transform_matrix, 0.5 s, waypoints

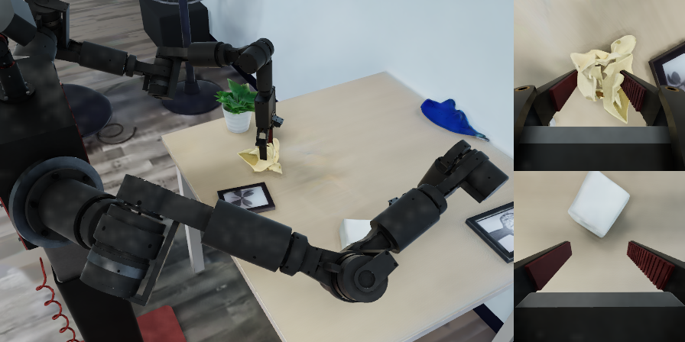R 619 -407 105, 0 24 -97, 100 3 0, 86. L 557 108 53, 3 -2 -100, -68 -73 0, 65. Camera -9 -903 985, 35 66 -66, 89 -46 0
right matrix: -0.027 1.000 -0.003 0.619 0.969 0.027 0.244 -0.407 0.244 0.004 -0.970 0.105; gripper: 0.086
left matrix: 0.732 -0.681 0.031 0.557 -0.680 -0.732 -0.023 0.108 0.038 -0.004 -0.999 0.053; gripper: 0.065

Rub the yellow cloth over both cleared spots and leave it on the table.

right matrix: -0.027 1.000 -0.003 0.619 0.969 0.027 0.244 -0.408 0.244 0.004 -0.970 0.105
left matrix: 0.736 -0.677 0.023 0.606 -0.677 -0.736 -0.015 0.161 0.027 -0.005 -1.000 0.052; gripper: 0.059
